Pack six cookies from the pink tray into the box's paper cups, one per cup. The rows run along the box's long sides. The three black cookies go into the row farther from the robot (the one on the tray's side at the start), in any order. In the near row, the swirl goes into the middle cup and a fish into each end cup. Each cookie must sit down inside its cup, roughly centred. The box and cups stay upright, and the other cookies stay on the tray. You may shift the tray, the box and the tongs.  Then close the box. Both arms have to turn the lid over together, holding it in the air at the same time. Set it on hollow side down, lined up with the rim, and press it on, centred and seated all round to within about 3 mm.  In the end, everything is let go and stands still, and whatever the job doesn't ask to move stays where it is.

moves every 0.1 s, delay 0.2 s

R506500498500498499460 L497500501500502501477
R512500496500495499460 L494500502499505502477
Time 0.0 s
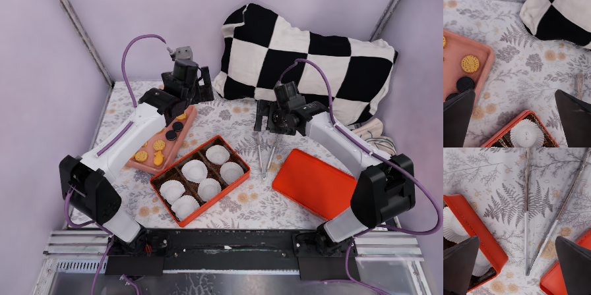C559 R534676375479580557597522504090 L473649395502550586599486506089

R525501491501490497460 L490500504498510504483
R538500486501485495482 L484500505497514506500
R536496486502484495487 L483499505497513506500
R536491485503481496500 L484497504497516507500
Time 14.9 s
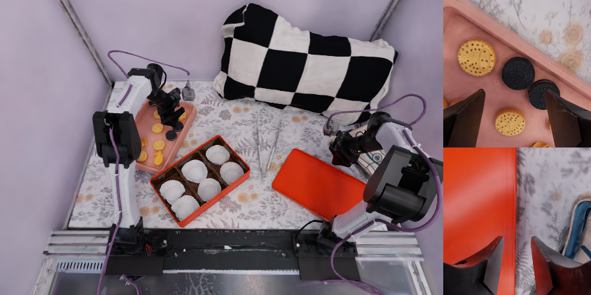C559 R598699350460587528552496585034 L451697404544588517528504404066

L504509499502500492491
L505516499502500491500
L502522501502500493500
L499524504502499495500
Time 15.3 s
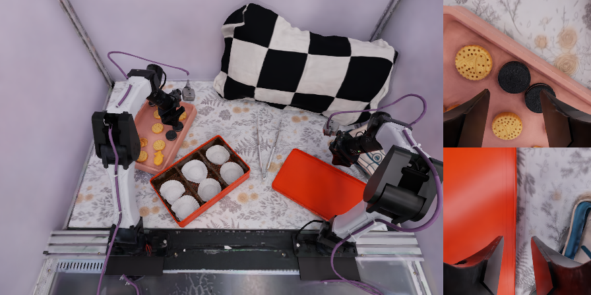C559 R598699350460587528552496585034 L454698402549585517527503404055

L498520506502499497500
L498518505
L497517504
L497520502
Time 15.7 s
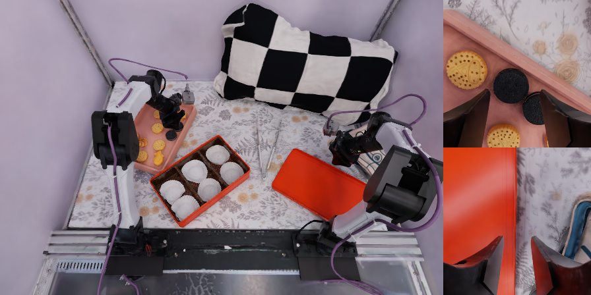C559 R598699350460587528552496585034 L454701402552583518528503404055

L496521501
L496521501
L496523500
L496521499
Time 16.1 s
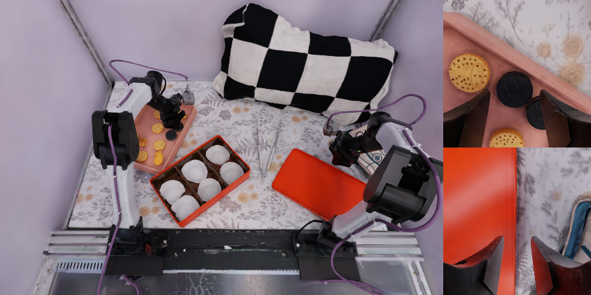C559 R598699350460587528552496585034 L454703403553583519527504404055

L496520499
L496518499
L496517499
L496517498
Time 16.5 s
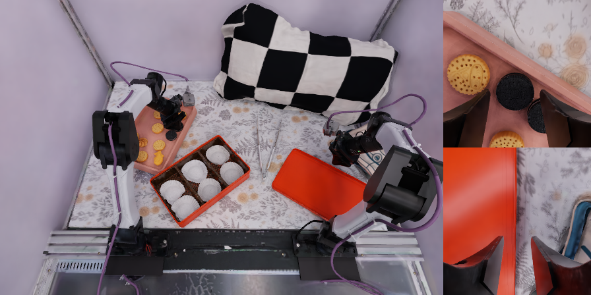C559 R598699350460587528552496585034 L455704403553583520527505404055

L496517498
L496516498
L497512499
L499510500
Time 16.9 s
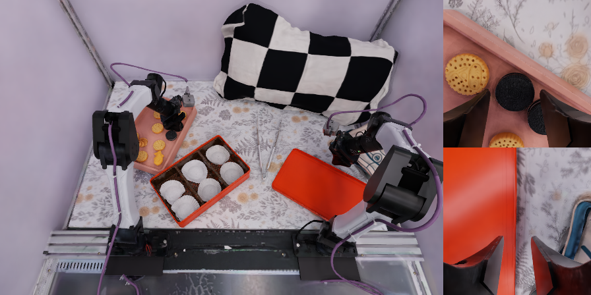C559 R598699350460587528552496585034 L454705403553582520528505404055

L500509499
L501508498
L501504498
hold
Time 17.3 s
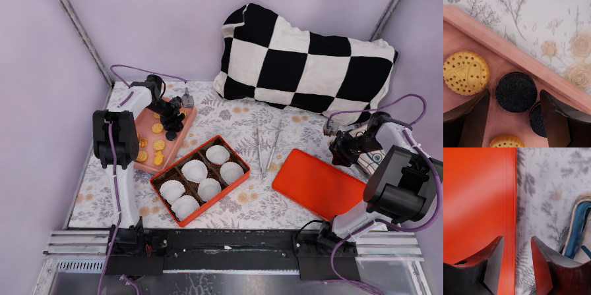C559 R598699350460587528552496585034 L453708403553582519528504404055

hold
hold
L501499499500500500494
L501499498500500500494
L501499498500500500488
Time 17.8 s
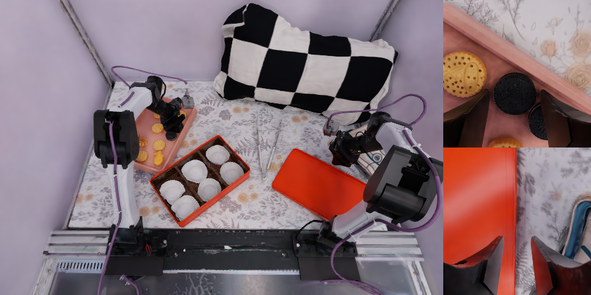C559 R598699350460587528552496585034 L453708403553583519528503404053

L501498499500500500488
L500497499501500500488
L500497500501500501488
L500497500501500501494
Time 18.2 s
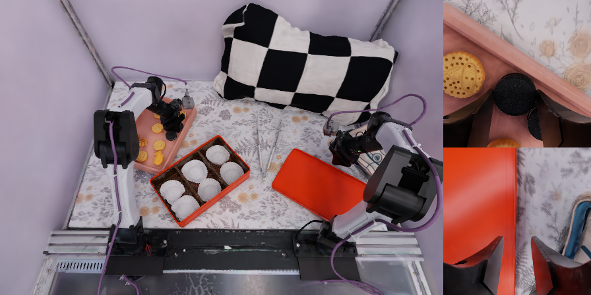C559 R598699350460587528552496585034 L453709403553583518528503404045

L500497500501500501494
L500497500501500501494
L499498500501500501504
L499498500
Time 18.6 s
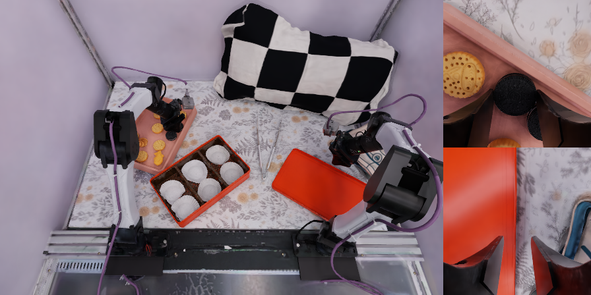C559 R598699350460587528552496585034 L453709403553583518528503404045

L499498500
L499498500
L499498500
L499498500
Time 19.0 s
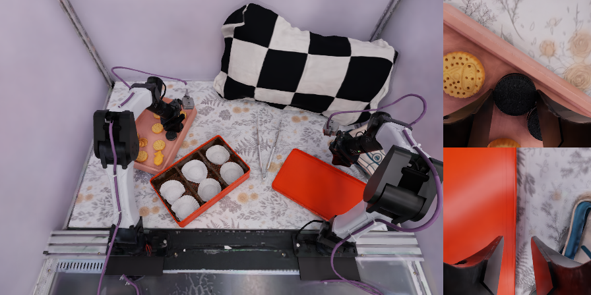C559 R598699350460587528552496585034 L453709403553582519528504404045

L499498500
L498498500
L498498500
L498498500
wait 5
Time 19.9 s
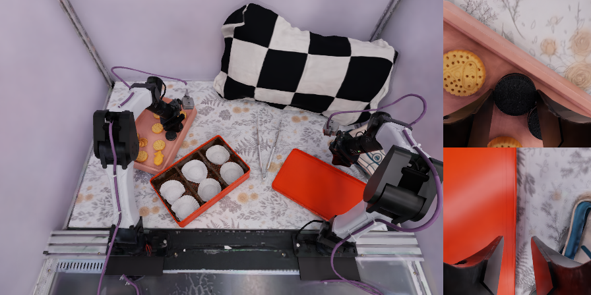C559 R598699350460587528552496585034 L453709403552583519529504404045

hold
L501498500
L501498500
L501499500
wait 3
L501496500
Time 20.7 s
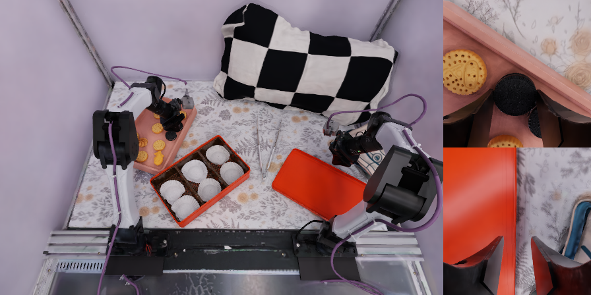C559 R598699350460587528552496585034 L453708403552583520529505404045

L501492500
L501478497
L501464495500498499500
L501452484500496500500
L502445473501493501500
L501457461499491501500
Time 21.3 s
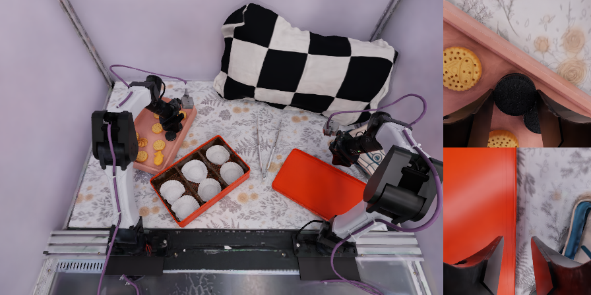C559 R598699350460587528552496585034 L453705401552583518529503404045

L501476452497490502500
L502494451495490502500
L502505468495492502500
L502506474497492502500
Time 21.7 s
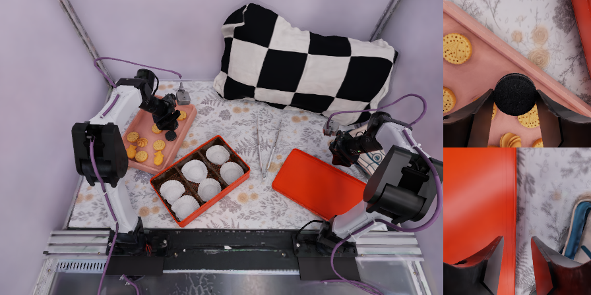C559 R598699350460587528552496585034 L452689389550583524535506407045

L501503476500492501500
L501504465500491502500
L502500476501493501500
L503498478502492501500
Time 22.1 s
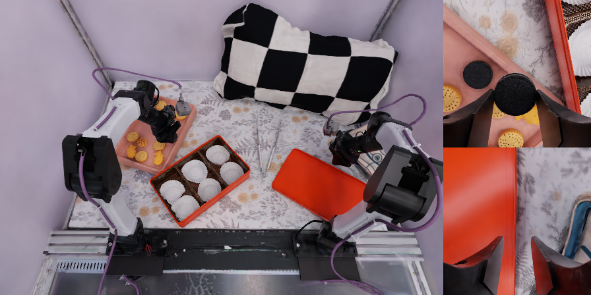C559 R598699350460587528552496585034 L452690374547585523542501409045

L502502478501492501500
L501508466499490502500
L501505475499492502500
L502503477500492502500
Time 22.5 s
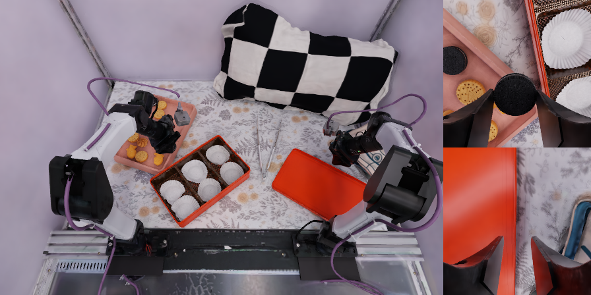C559 R598699350460587528552496585034 L452689364545585526546502411045

L501504476500491502500
L501509465498490502500
L501506475499492502500
L501506477500492501500
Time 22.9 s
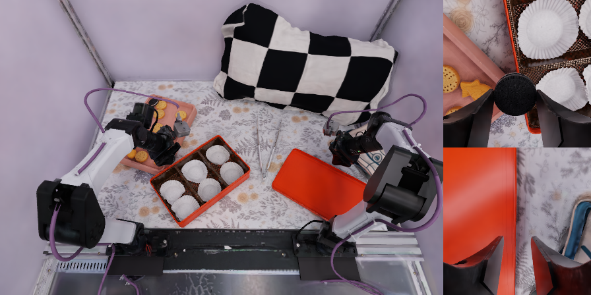C559 R598699350460587528552496585034 L452689353542586528551503414045

L500510474498491502500
L499515470496491502500
L500517471497490502500
L500521473497489502500
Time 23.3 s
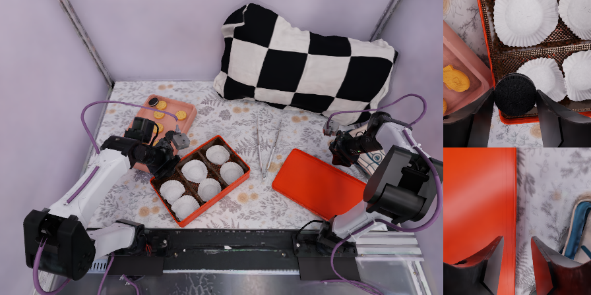C559 R598699350460587528552496585034 L453690342540586531556504417045

L499531480496489503500
L500533490498490503500
L500523503500492502500
L501520510501493501500
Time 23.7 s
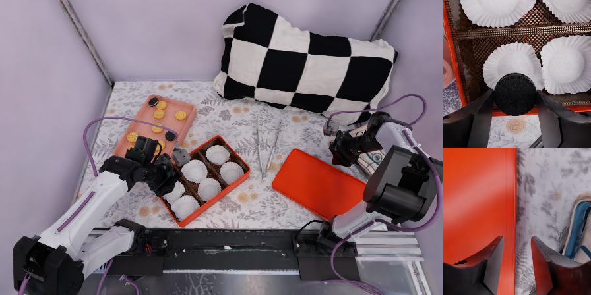C559 R598699350460587528552496585034 L452697330536588531561502421045

L502517514503495500500
L502516513502496500500
L502517511501497501500
L502515511
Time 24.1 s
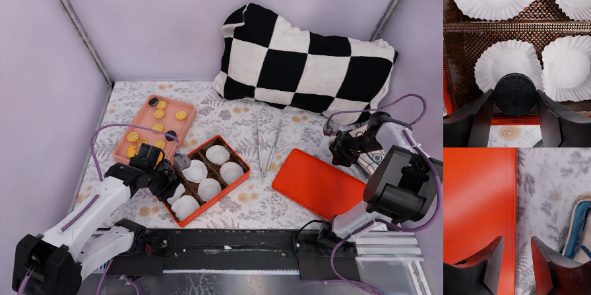C559 R598699350460587528552496585034 L452703330535588532564502424045

L502515510
L502513509
L502511509
L502511509
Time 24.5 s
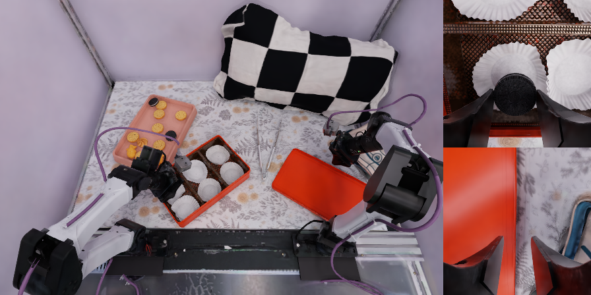C559 R598699350460587528552496585034 L452706331534588532565503424045

L502512508
L502512507
L502510507
L502508507
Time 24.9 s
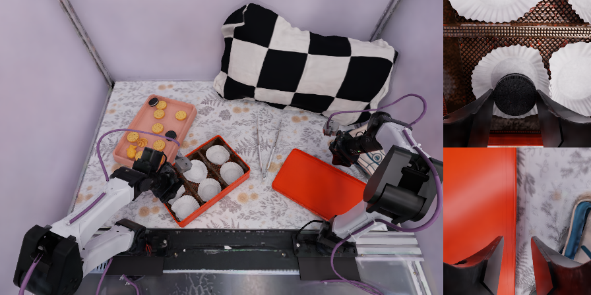C559 R598699350460587528552496585034 L452708331534588533565503424045

L501506507
L501506506
L501506505
L501506505
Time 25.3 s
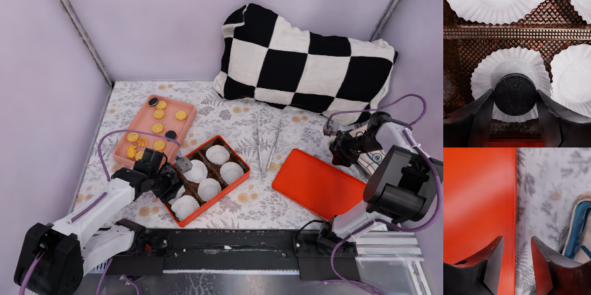C559 R598699350460587528552496585034 L452709331534588533565503424045

L501504504
L501502504
L500500503
hold
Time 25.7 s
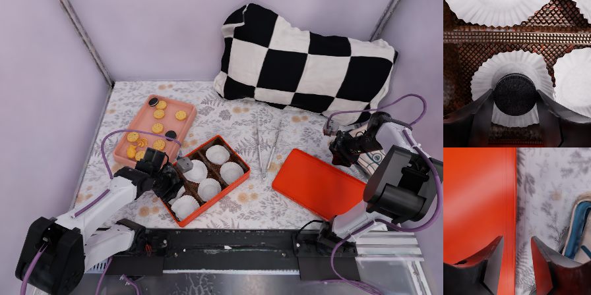C559 R598699350460587528552496585034 L452711332533588533566503425045

hold
hold
hold
L500500499500500500514
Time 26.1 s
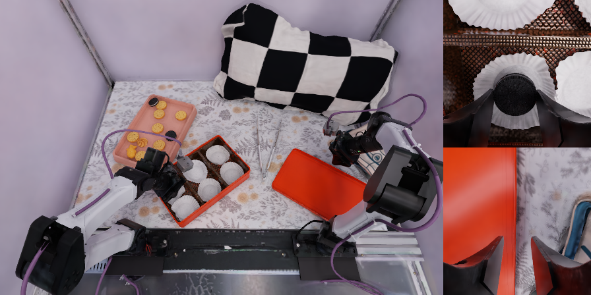C559 R598699350460587528552496585034 L452711333533588534566504425045

L500500499500500500508
L500500499500500500506
hold
hold
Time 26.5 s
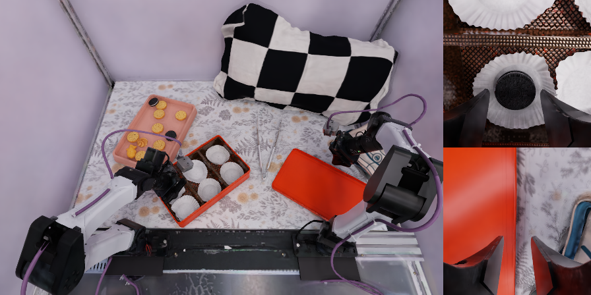C559 R598699350460587528552496585034 L452711333533588534566504425054

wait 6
L500496500
L500493500
L499480500500499500500
L499467501499498500500
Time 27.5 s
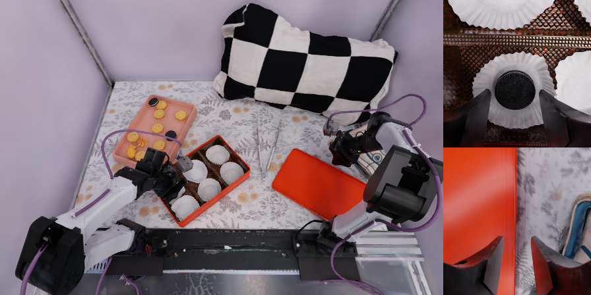C559 R598699350460587528552496585034 L452710333533588534566504425053

L499452513499494501513
L497444524498490501513
L494457532496488502510
L489473535494487503500
